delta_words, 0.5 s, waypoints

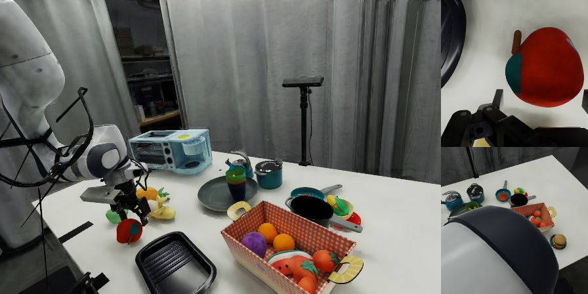R -361 435 615, 0 100 0, -93 0 37, 87. Camera 486, -5 32 95, 99 15 0

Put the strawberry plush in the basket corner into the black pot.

R right 4 up 57 near 10 tipaway 0 open 1
